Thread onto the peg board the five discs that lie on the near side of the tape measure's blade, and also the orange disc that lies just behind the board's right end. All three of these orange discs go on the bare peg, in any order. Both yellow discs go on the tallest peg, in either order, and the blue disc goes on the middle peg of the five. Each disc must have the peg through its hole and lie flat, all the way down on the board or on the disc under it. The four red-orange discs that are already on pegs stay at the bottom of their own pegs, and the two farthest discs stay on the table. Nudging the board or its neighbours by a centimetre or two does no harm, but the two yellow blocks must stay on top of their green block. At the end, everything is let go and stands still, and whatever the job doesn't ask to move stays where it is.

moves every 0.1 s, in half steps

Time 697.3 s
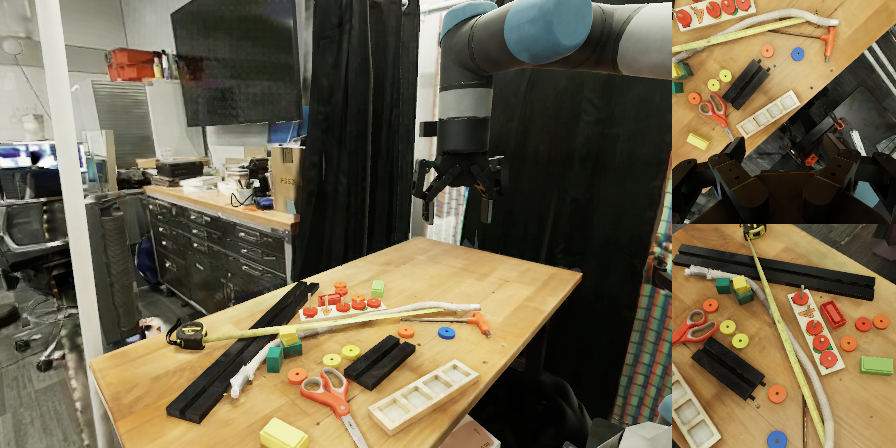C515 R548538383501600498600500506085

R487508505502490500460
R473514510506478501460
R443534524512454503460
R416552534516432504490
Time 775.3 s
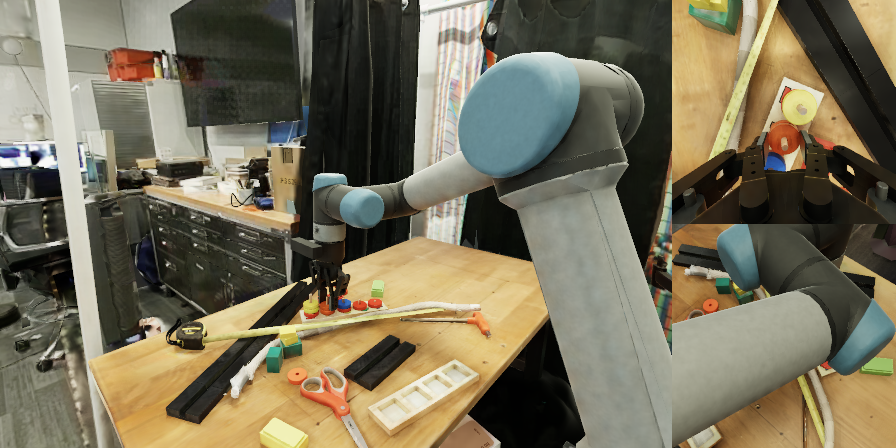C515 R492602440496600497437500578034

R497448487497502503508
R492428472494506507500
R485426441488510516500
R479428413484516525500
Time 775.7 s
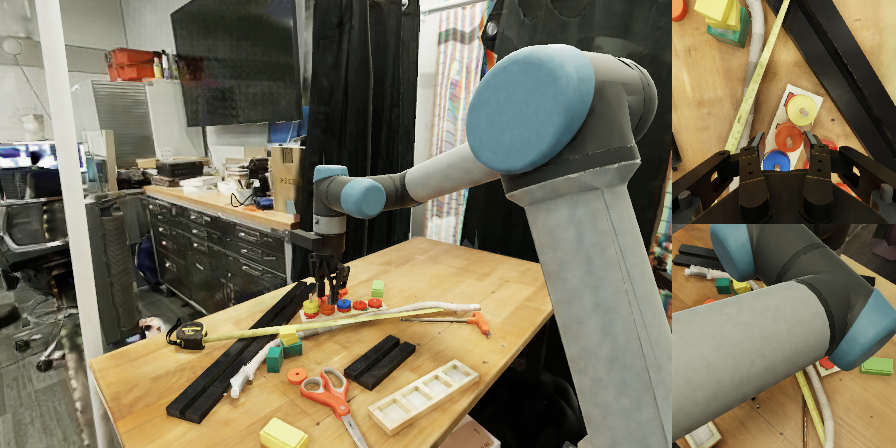C515 R492596437494600494439501579043

R473444383478520534500
R468460360475524539500
R465474345471526545500
R462482334471528549500
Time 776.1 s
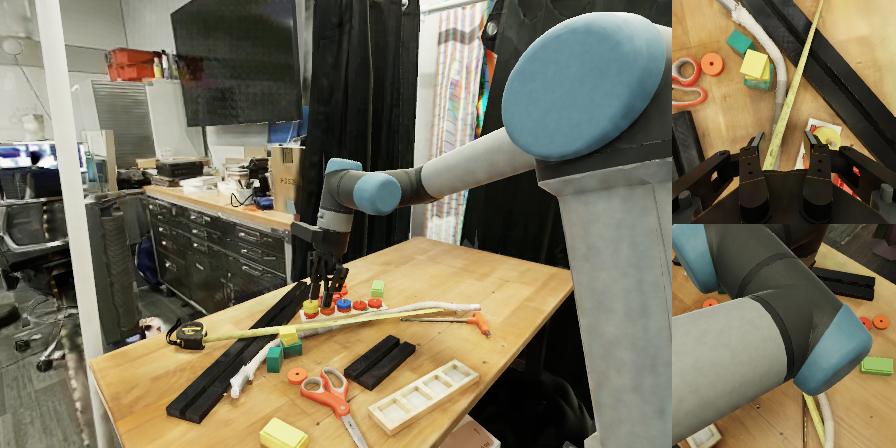C515 R488591421478596485446500584043

R462486334473528549500
R462488334474528550500
R465492345477526546500
R467496355480524545500
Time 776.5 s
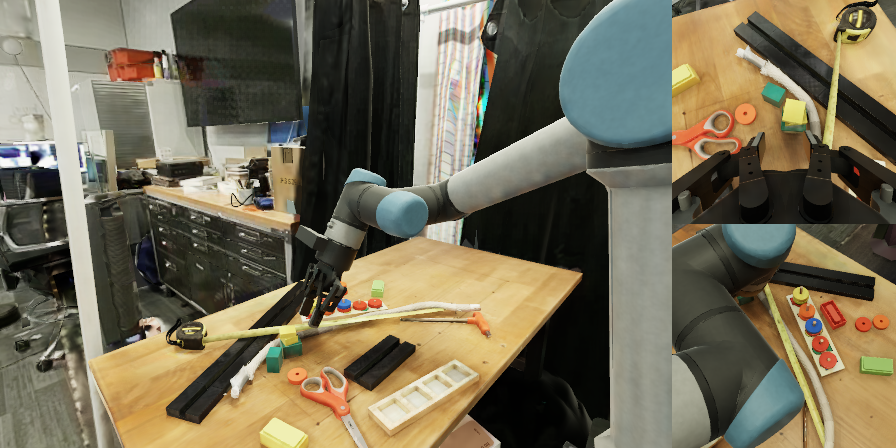C515 R484591404459589479455501589043

R471510373483520539500
R476522388486518536500
R481532412490514528500
R485538431493510521500
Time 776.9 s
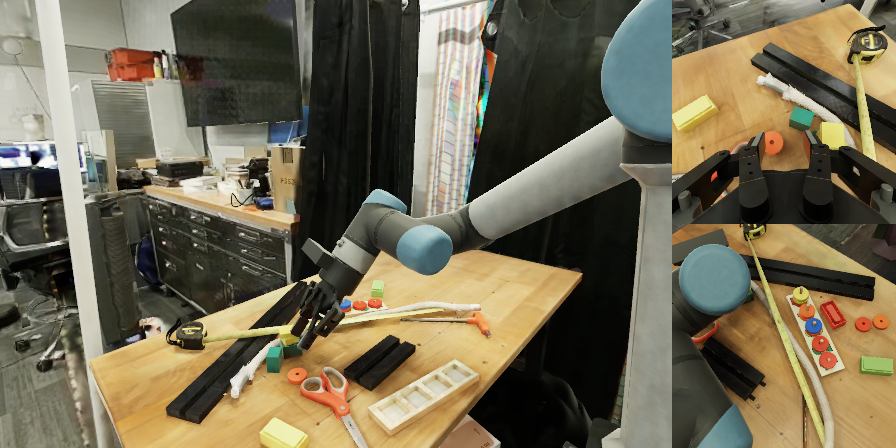C515 R480594388443579477464501593043

R490534453497506514500
R492526470498504510500
R496518483
R498510491
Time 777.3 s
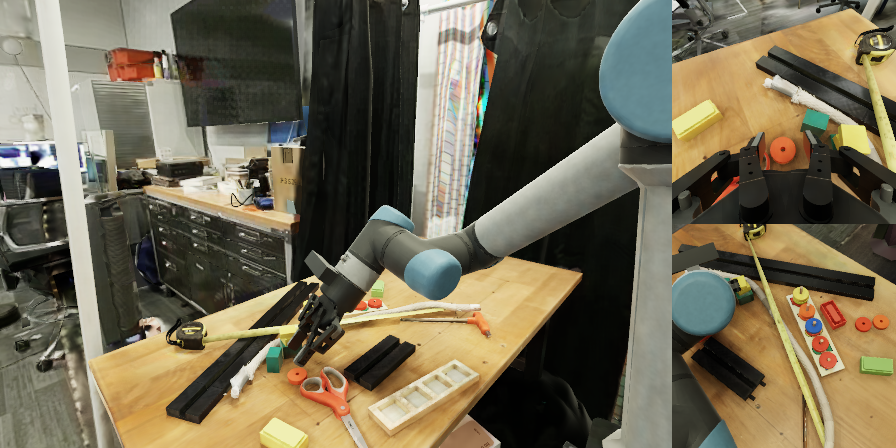C515 R480597384439576478466500594043

R497506495
R499502496
hold
hold
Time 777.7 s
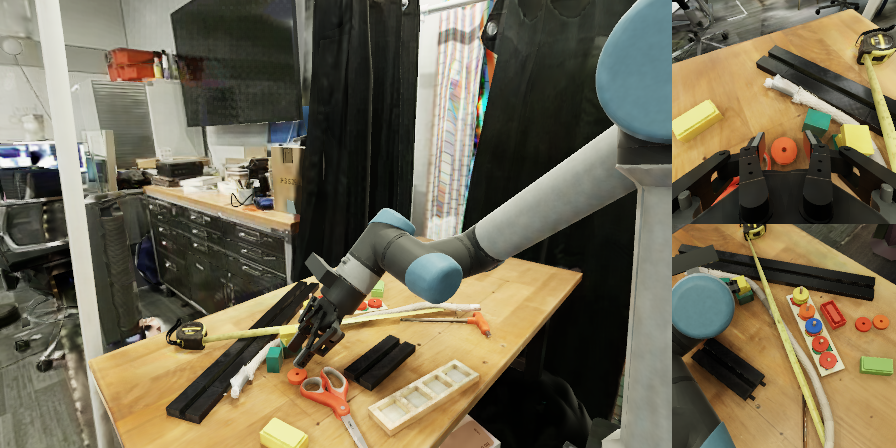C515 R479598384438575478466500594043

hold
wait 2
R498498500500498500467
R500498500500498500467
R500498500500500500467
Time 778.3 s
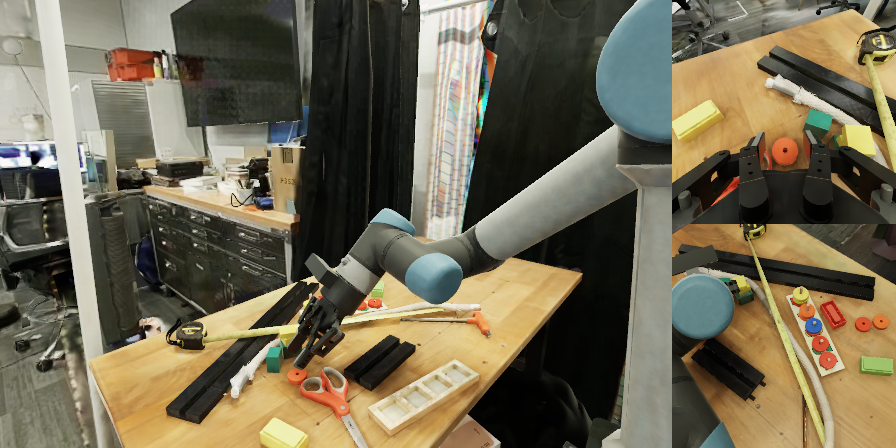C515 R479598383438575477466500594036

hold
R502502502502500500480
R502504502502500500494
R503512503
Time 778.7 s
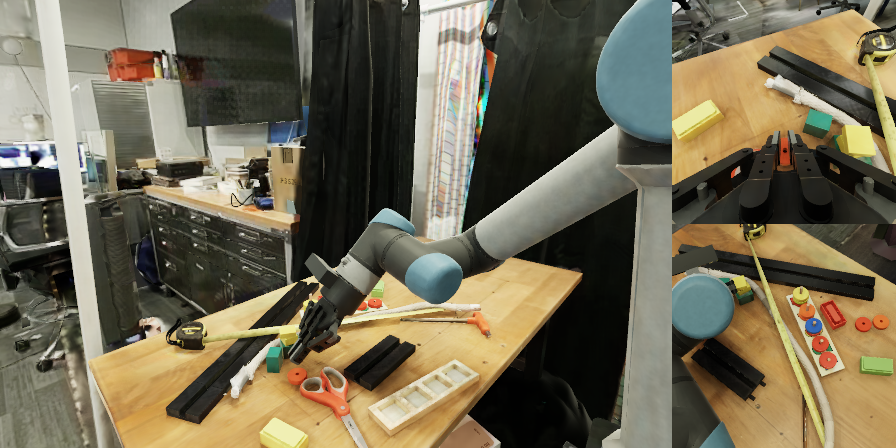C515 R479598383438575477466500594010

R505520503
R507530504
R507536504
R505534503
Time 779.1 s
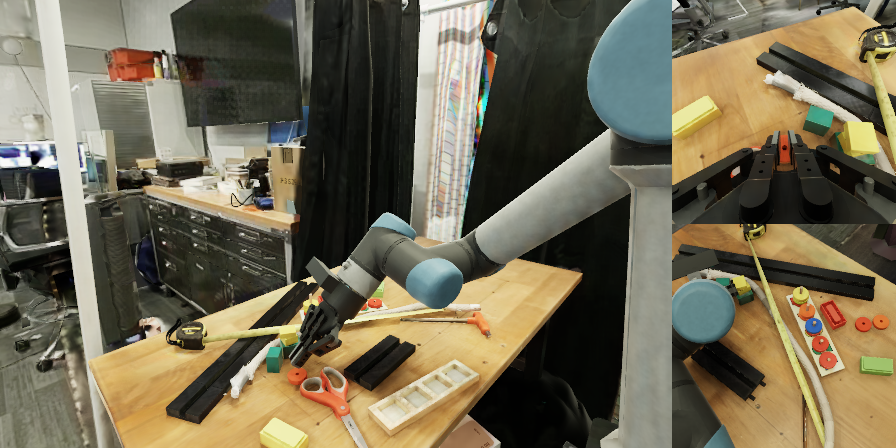C515 R480600384438575478466500594010

R504530501
R504522501
R504518501
R504514501
